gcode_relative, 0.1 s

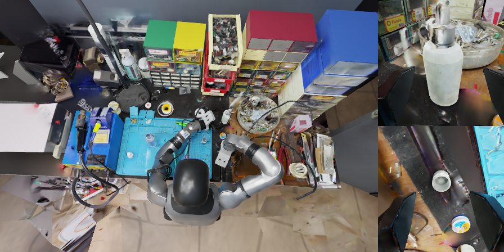R 214 -145 56, -2 1 -100, 37 93 0, 54. L 382 -134 69, 42 -90 -12, -91 -42 0, 71. Camera -30 11 1007, 36 2 -93, 5 -100 0

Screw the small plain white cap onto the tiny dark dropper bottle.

T1 G91 G1 X0.0 Y0.0 Z0.0 A0.0 B0.0 C0.0 S54.5
T2 G91 G1 X0.2 Y0.3 Z-0.4 A0.0 B0.0 C0.0 S72.2
